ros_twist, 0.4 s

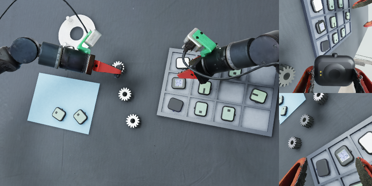R 469 -194 132, 3 73 -68, 69 -51 -52, 53. L 471 5 146, -14 -83 -54, -28 -49 83, 43. Camera 298 -215 852, 15 21 -97, 0 -98 -21

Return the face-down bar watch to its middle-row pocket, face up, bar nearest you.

right_twist: {linear: {x: -0.029, y: 0.167, z: 0.105}, angular: {x: 1.02, y: -1.10, z: 0.57}}
right_gripper: {position: 0.054}
left_twist: {linear: {x: -0.046, y: -0.030, z: 0.085}, angular: {x: -1.04, y: 0.36, z: 0.63}}
left_gripper: {position: 0.029}
